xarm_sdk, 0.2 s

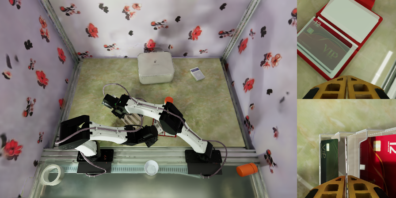R 265 171 71, 41 15 -90, 71 -67 22, 0. L 109 -33 57, 34 -52 -79, -84 -54 -1, 0. Camera -182 1 977, 50 1 -87, 1 -100 0
right.set_servo_cartesian([265.3, 170.7, 70.7, 166.3, -22.2, 52.3])
right.set_gripper_position(3)
left.set_servo_cartesian([109.4, -32.9, 57.0, -179.0, -38.2, -58.2])
left.set_gripper_position(0)

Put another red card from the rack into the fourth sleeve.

right.set_servo_cartesian([260.3, 177.7, 92.4, 167.8, -24.5, 52.3])
right.set_gripper_position(0)
left.set_servo_cartesian([109.5, -33.0, 57.1, -179.0, -38.3, -58.2])
